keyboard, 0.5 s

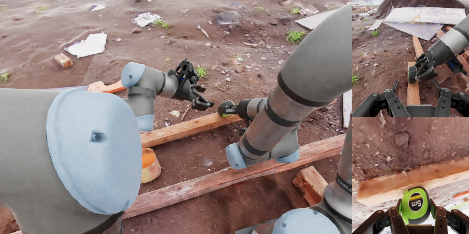R 203 670 592, -38 68 63, -93 -24 -29, 60. L 111 564 556, 78 56 26, 31 2 -95, 75. Camera 768, -1 77 64, 100 1 0

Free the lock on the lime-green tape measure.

R> r2 s1 z27 L> x1
